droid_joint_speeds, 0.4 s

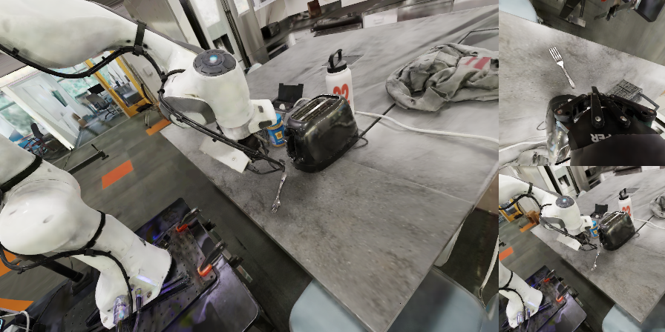R joints 4 -2 -20 -146 39 139 -60, 445 -54 168, 13 40 -91, -22 91 37, 0. Camera 237 -543 532, 29 76 -59, 74 -57 -37

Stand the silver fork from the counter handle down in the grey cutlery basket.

[0.07, 0.27, 0.04, 0.00, -0.08, 0.42, -0.34, 0.60]
